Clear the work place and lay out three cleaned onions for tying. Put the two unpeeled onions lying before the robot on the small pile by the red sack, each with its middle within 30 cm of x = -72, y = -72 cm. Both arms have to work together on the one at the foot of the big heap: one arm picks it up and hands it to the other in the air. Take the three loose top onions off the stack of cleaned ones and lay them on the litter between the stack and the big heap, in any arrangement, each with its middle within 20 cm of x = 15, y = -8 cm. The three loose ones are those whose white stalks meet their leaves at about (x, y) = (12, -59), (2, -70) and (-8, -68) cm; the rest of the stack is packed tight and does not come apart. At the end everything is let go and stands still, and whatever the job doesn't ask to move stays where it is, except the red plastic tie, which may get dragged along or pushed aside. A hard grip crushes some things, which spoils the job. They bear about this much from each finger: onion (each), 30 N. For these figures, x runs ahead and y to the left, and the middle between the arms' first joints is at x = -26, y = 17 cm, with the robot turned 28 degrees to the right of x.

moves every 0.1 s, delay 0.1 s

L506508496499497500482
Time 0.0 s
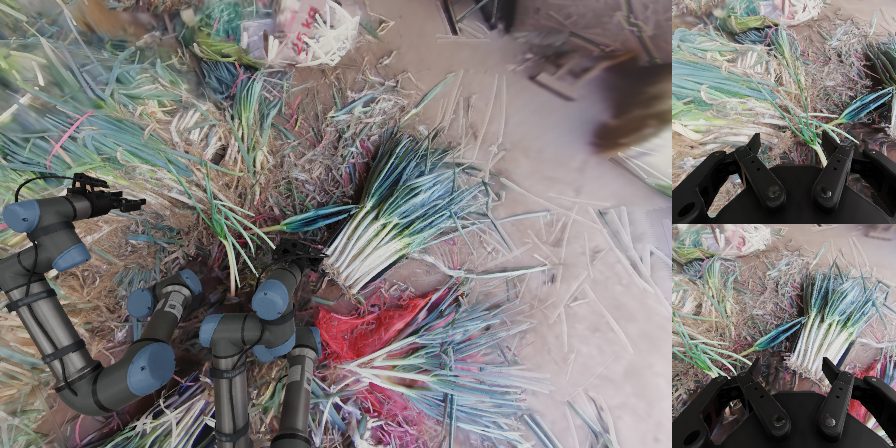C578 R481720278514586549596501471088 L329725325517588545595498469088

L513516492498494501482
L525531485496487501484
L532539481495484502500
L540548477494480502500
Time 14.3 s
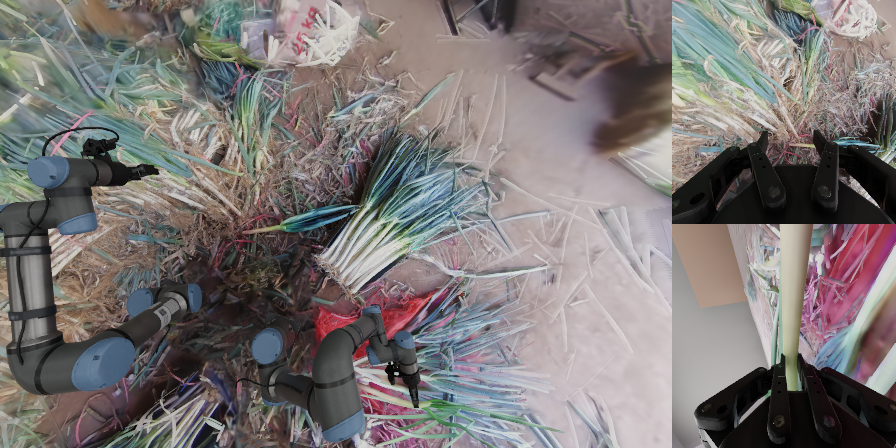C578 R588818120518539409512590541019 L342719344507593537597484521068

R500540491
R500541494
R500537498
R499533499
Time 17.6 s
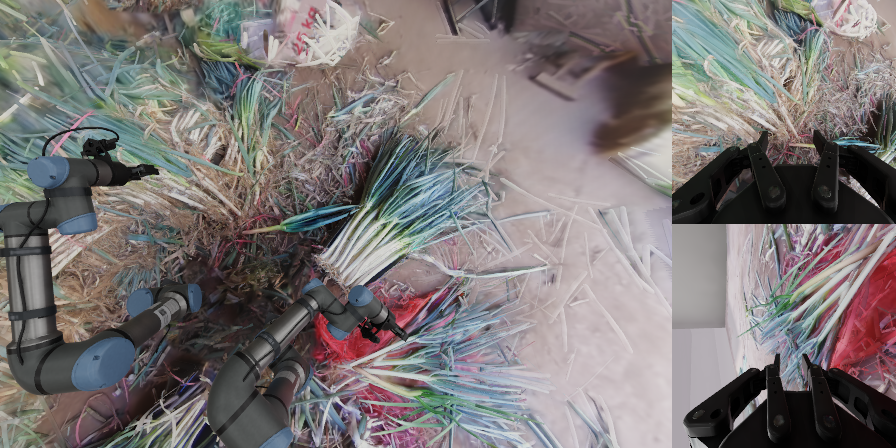C578 R568780202560563451445577532035 L342719344507593537597484521068

R461489571501474509500
R457494569500474509500
R455496568500474508500
R452499566500474508500
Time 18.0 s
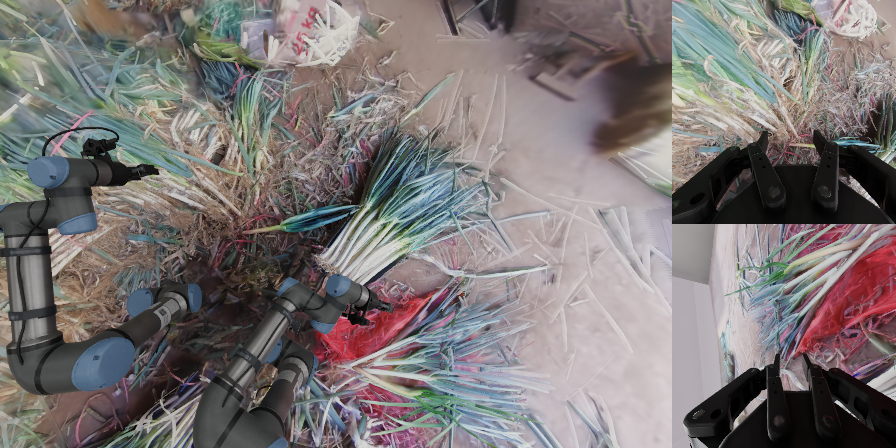C578 R554777228565570472429570511035 L342719344507593537597484521068

R450500564500475507500
R448503562499475507500
R447505561499475506500
R445508559499475506500
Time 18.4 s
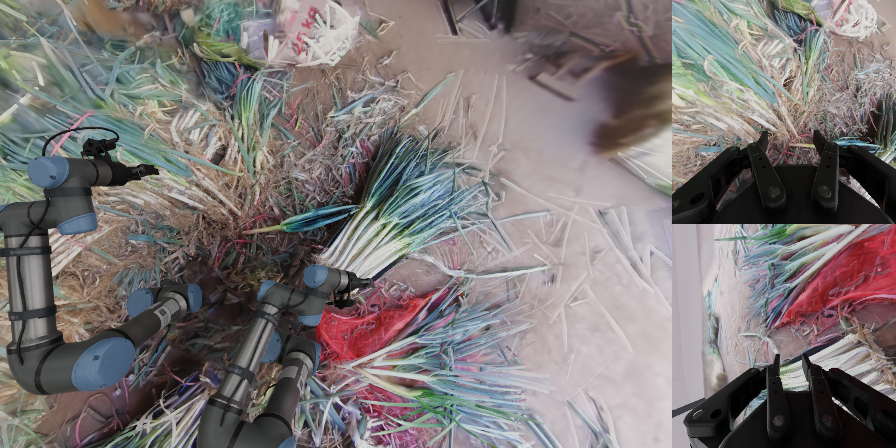C578 R533778253564577495424563484035 L342719344507593537597484521068

R443510558499475506500
R441514555499475506500
R440517553499474506500
R439521549499473505500
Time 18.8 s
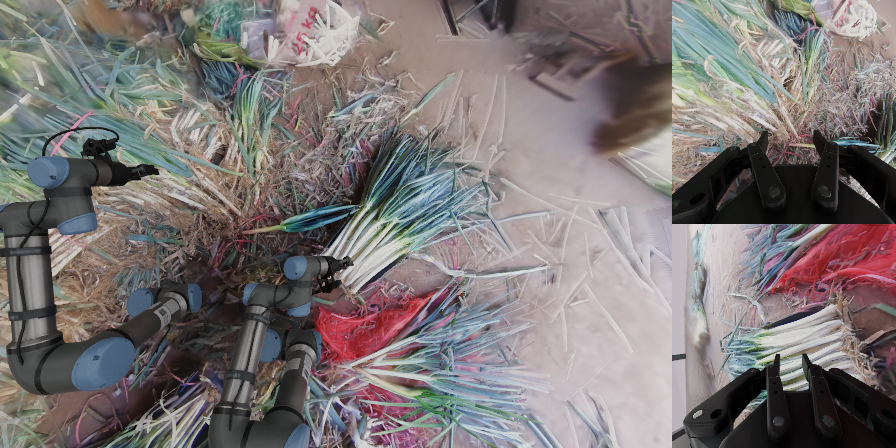C578 R514783271558581511427557462035 L342719344507593537597484521068

R438524547499472505500
R436528542499472504500
R436530540498471504500
R435533536498471504500
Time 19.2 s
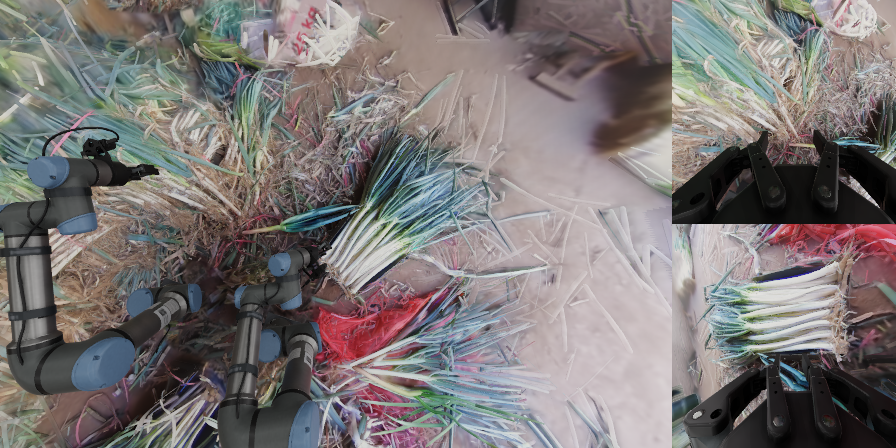C578 R492792287546584528442553438035 L342719344507593537597484521068

R435535534498470504500
R434539530499470504500
R434540528499470504500
R435543524499470504500
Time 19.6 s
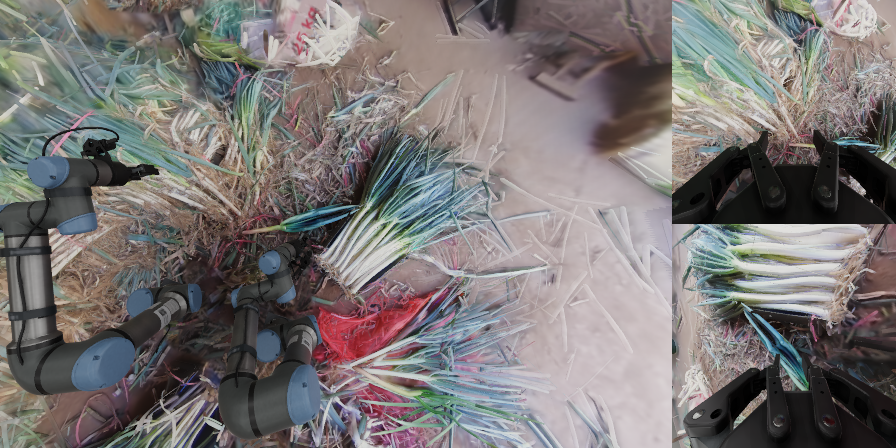C578 R468806299529587541466549420035 L342719344507593537597484521068

R435544522499470503500
R436546518499470503500
R435547516499471503500
R441544513499473503500
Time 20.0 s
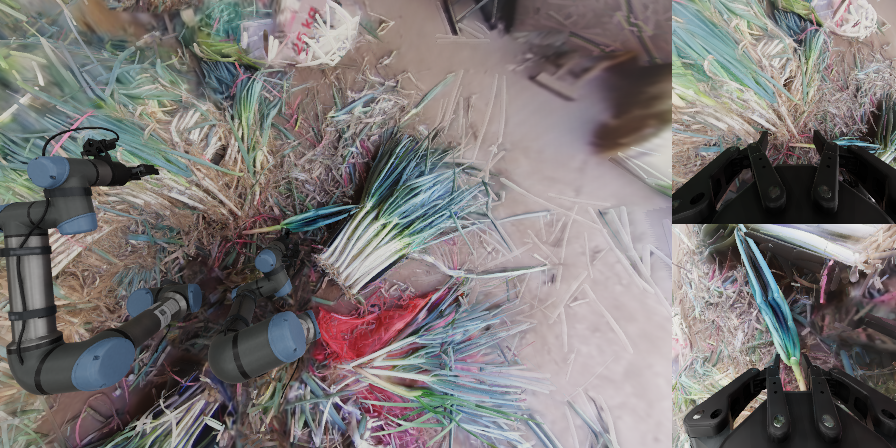C578 R445822306508588547496547412035 L342719344507593537597484521068

R446541511500476502500
R460529509500482502500
R471521506500487501500
R486509503500494501500
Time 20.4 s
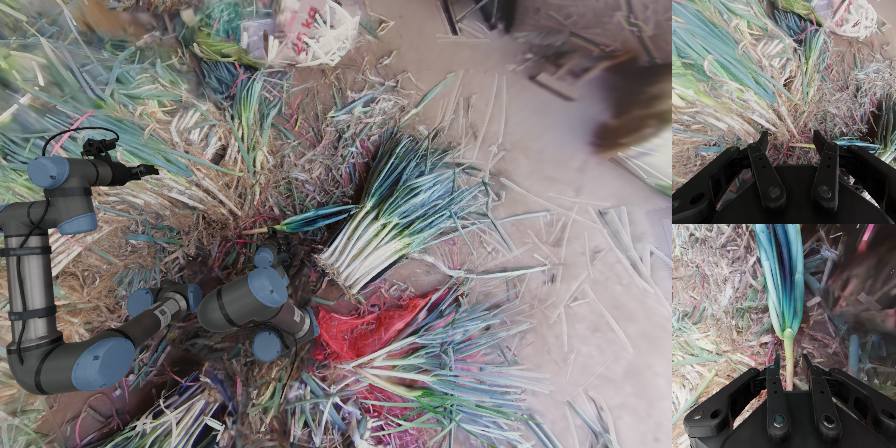C578 R429834310494588547517547413035 L342719344507593537597484521068

R494504501
hold
hold
hold
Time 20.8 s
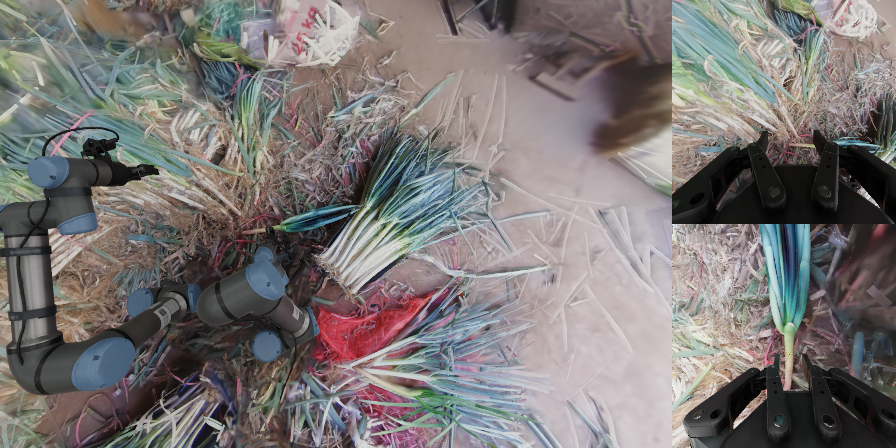C578 R427835310493588547518547414035 L342719344507593537597484521068

R499510505
R498520510
R498532516
R498535518
R499538519499499499500
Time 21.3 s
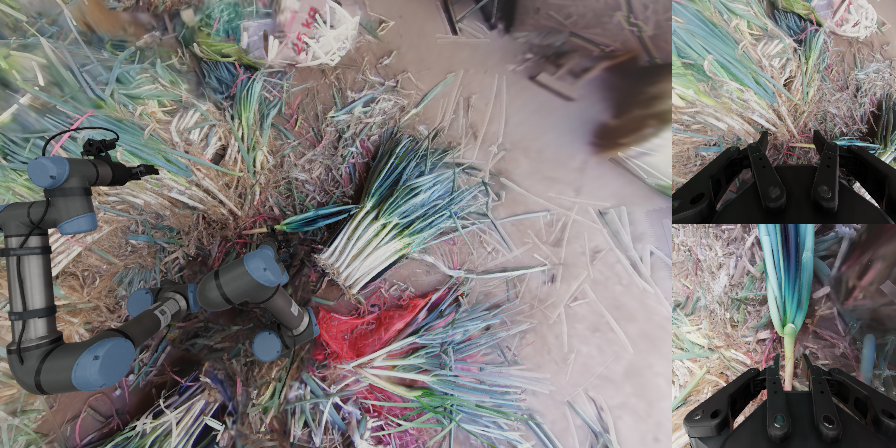C578 R427844315493588547518547414035 L342719344507593537597484521068

R499537519
R499531516
R499524513
R499516509
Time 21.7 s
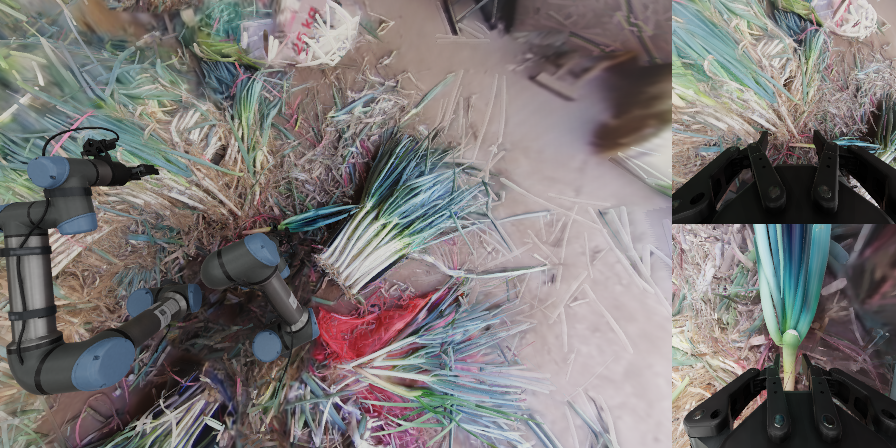C578 R426856321493588546520547414035 L342719344507593537597484521068

R499513507
R499507503
R500503501
hold
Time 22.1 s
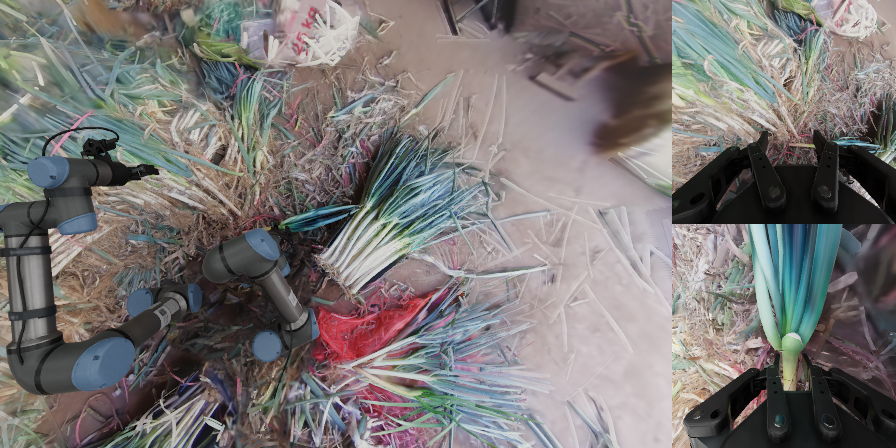C578 R426859322493588546520547414035 L342719344507593537597484521068

hold
R500500501500500500488
R500501501500500500488
R500501501500500500488
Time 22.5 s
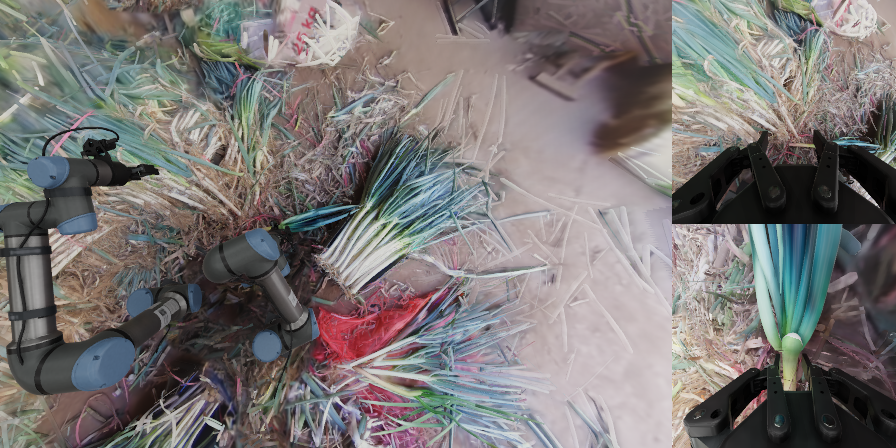C578 R426859323493588546520547414023 L342719344507593537597484521068

hold
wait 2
R500489500
R500478500
R500457500
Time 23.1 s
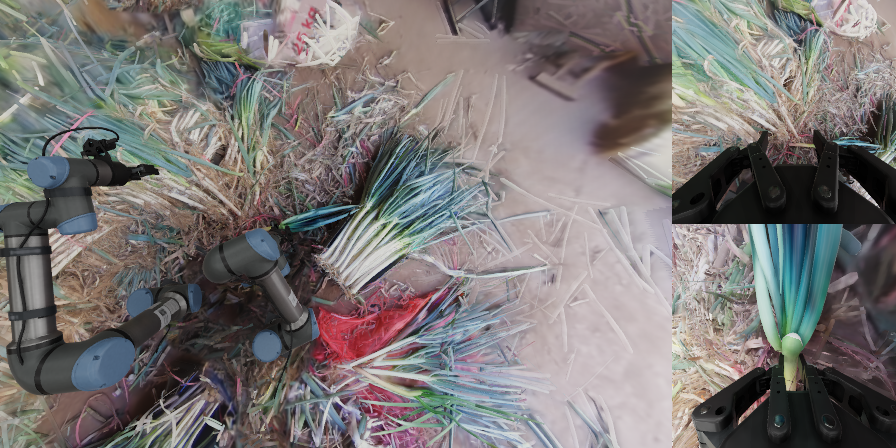C578 R426855322493589546520546414023 L342719344507593537597484521068

R500446500
R501436500500501499500
R503436499500501497500
R506435499499502494500
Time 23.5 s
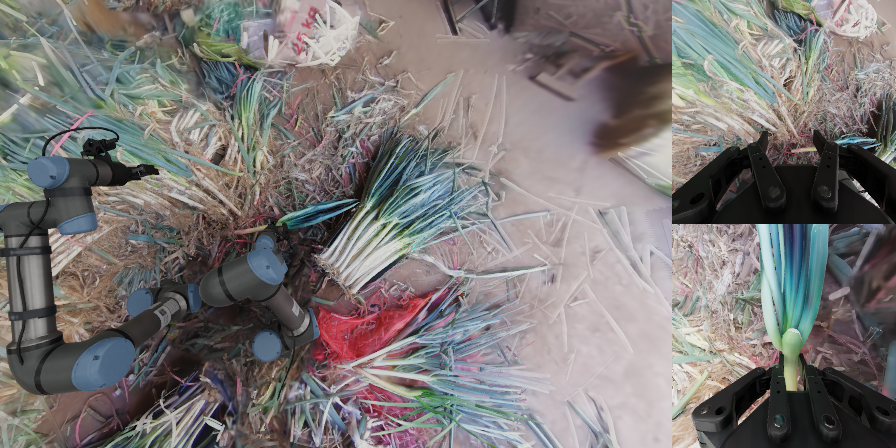C578 R427836322495589545520545413023 L342719344507593537597484521068

R508436497498502491500
R511433496497504487500
R513432495497505484500
R518430494495506480500
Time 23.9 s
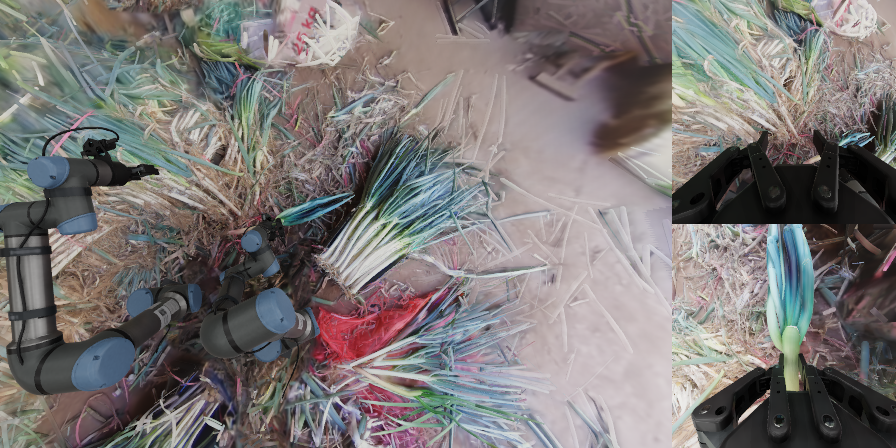C578 R431813321510590542522539411023 L342719344507593537597484521068

R521430493494506477500
R522433492494507475500
R522438491494507474500
R523442491494508474500
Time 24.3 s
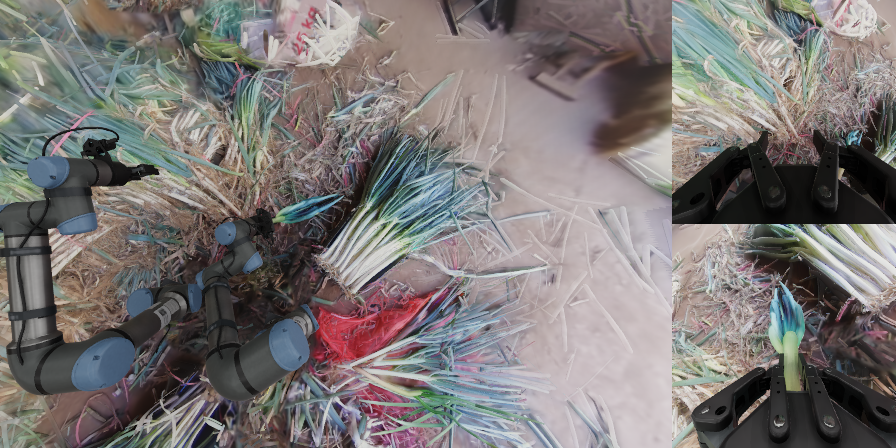C578 R439789317541586532524524406023 L342719344507593537597484521068

R523442491493507474500
R522444491494507475500
R521446491494506476500
R516459493496505481500
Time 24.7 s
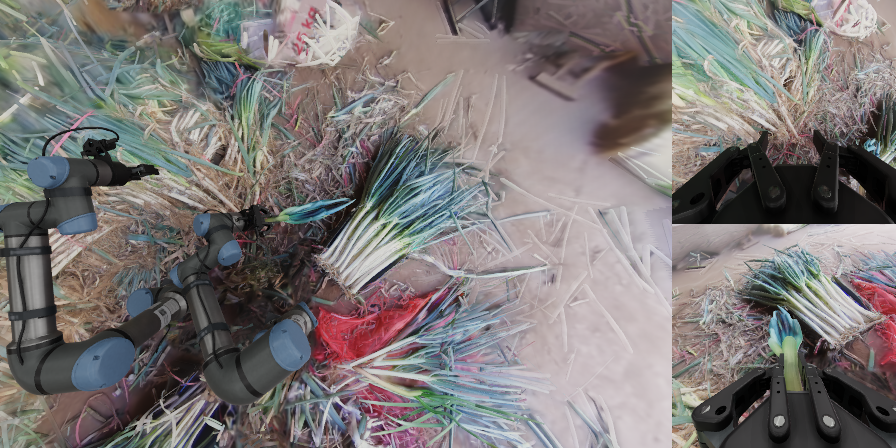C578 R447769314568570520520508402023 L342719344507593537597484521068

R512468496497504486500
R506484498498502493500
R502492500499501497500
hold
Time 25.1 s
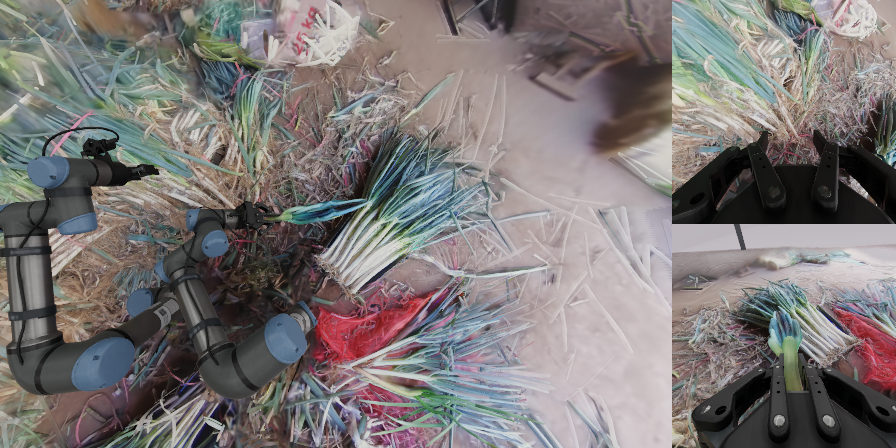C578 R450761313577562515518502402023 L342719344507593537597484521068

hold
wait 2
R510497495501499499500
R520494490501498498500
R539488481501497497500
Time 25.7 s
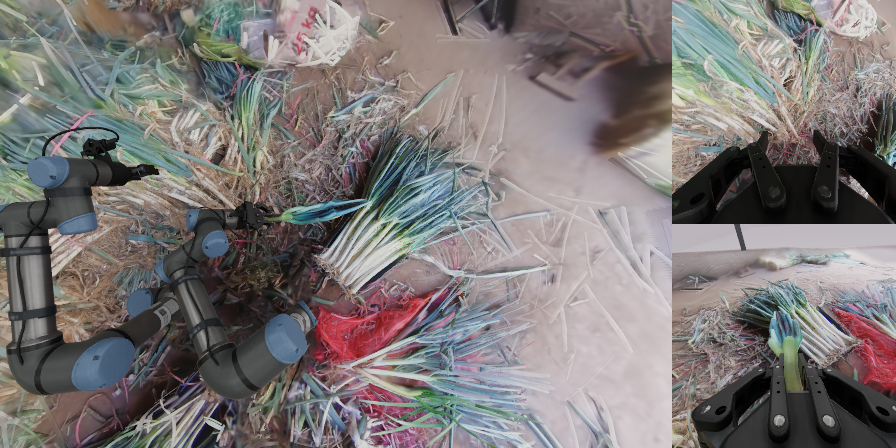C578 R453761311578561517519503402023 L342719344507593537597484521068

R550484475500496497500
R563481468501495496500
R567480466501494495500
R570481464501494495500
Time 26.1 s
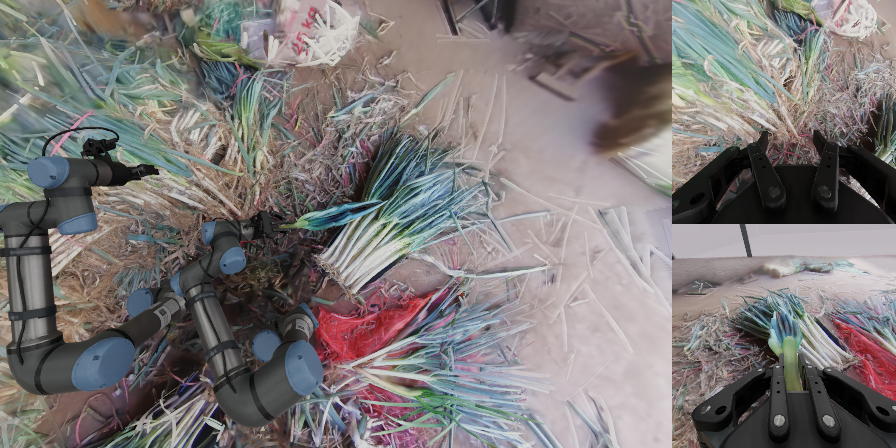C578 R473755301579557522525502403023 L342719344507593537597484521068

R569482463501495496500
R569484461501496496500
R569484460501496496500
R568486458500496496500
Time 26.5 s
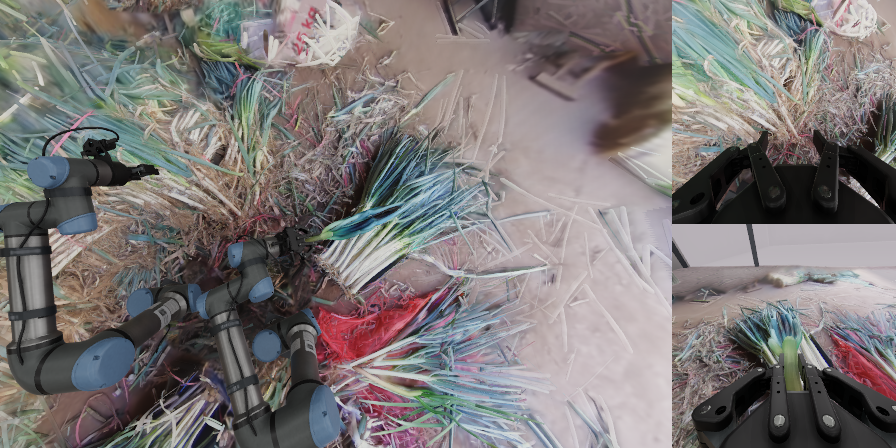C578 R498749287581552527530502405023 L342719344507593537597484521068

R567487457501496496500
R565490454501497497500
R565492453501498497500
R563496450
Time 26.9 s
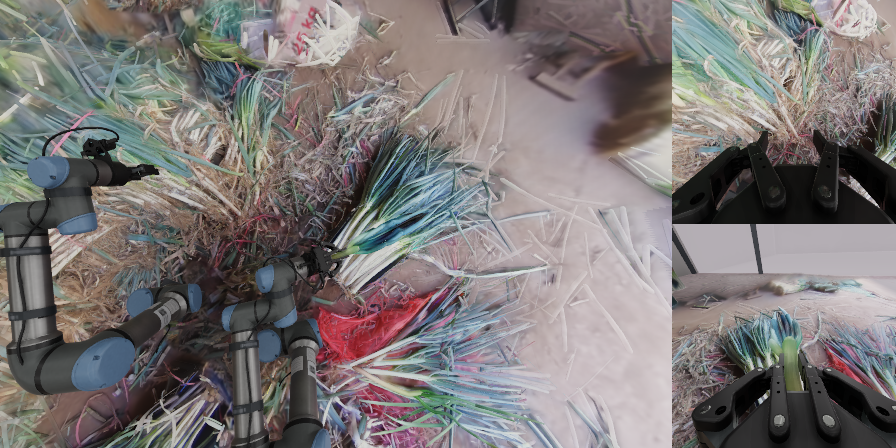C578 R522744271581549531534502406023 L342719344507593537597484521068

R563498449500499497500
R560502446
R559505445500501498500
R555508442501502500500
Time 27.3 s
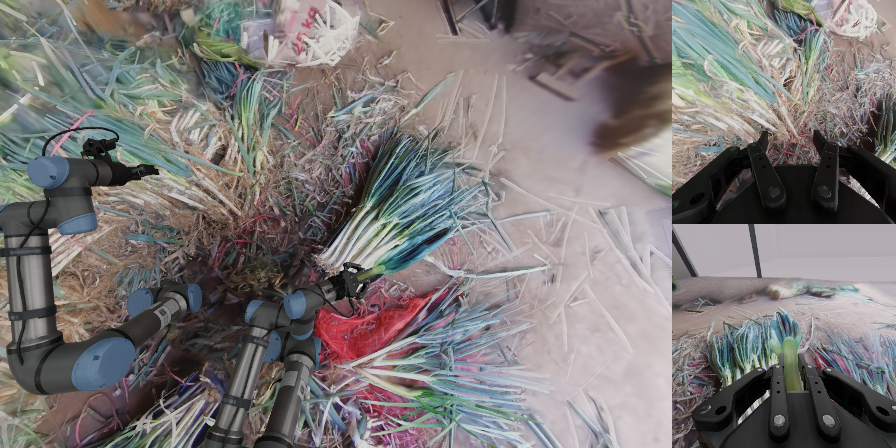C578 R544744252583547532535501406023 L342719344507593537597484521068

R554511441501503500500
R550515439501504501500
R548518438500505501500
R542523436501506503500
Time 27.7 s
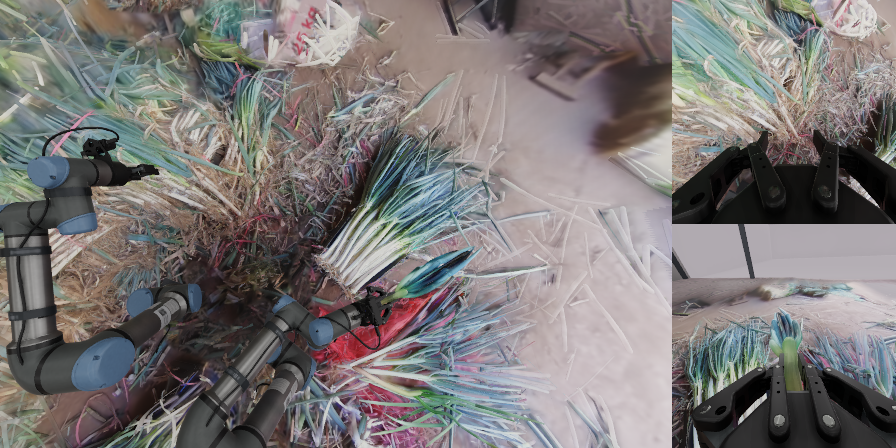C578 R563750231584547528530502405023 L342719344507593537597484521068

R539526435501507503500
R535529434501508504500
R534530434500508503500
R533531433501508504500
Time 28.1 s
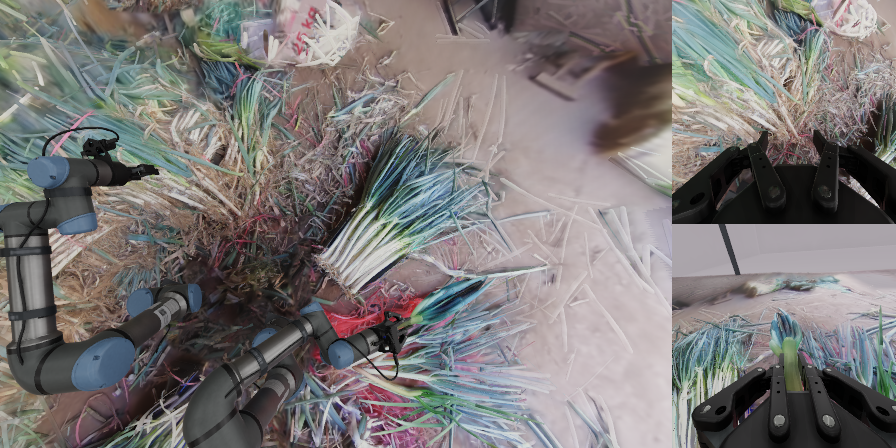C578 R577760207583551520521504402023 L342719344507593537597484521068

R533531433501509504500
R532533434501509504500
R531535435500508504500
R525542444500507505500
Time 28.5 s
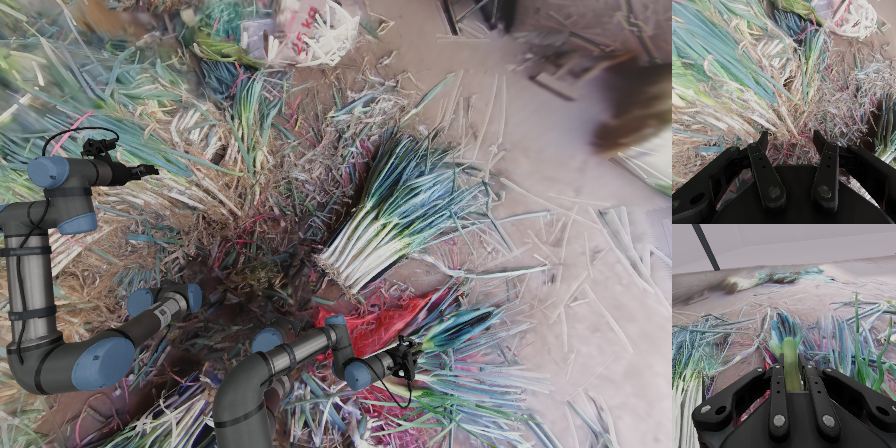C578 R588772183582555512510506401023 L342719344507593537597484521068

R520547451500506505500
R511551466500504505500
R507550473500503505500
R501550484500501505500
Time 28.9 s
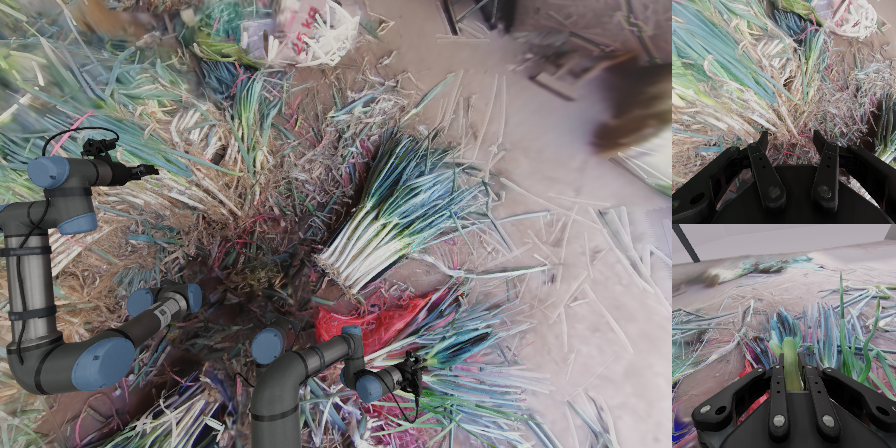C578 R594790169579561507504507400023 L342719344507593537597484521068

R498551488500501505500
R495553494500500506500
R493554496500500506500
R492553498500499506500
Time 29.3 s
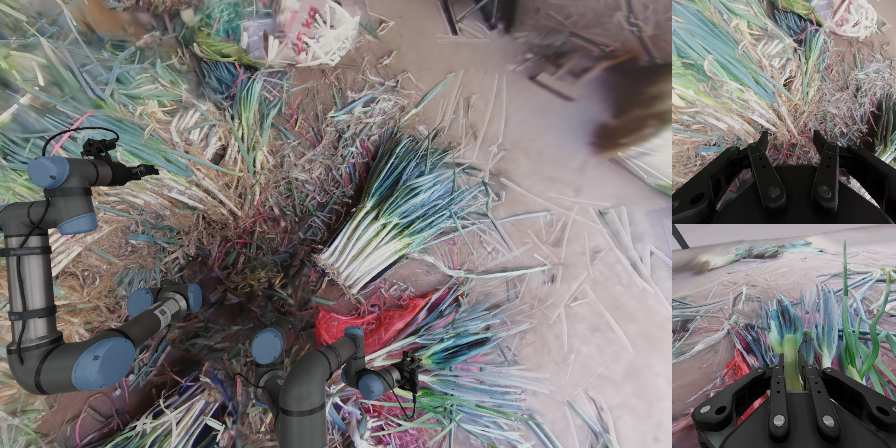C578 R593809165575566507503507400023 L342719344507593537597484521068

R491554498500499505500
R492553498500500506500
R492553498500500506500
R494542498500500505500
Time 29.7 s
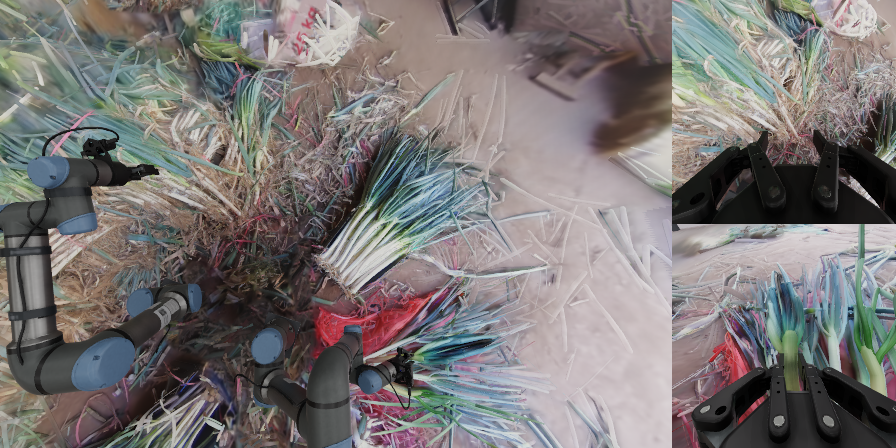C578 R590828165569572507503507400023 L342719344507593537597484521067

R495533498
R498516499
R499507499
R500500500500500500518
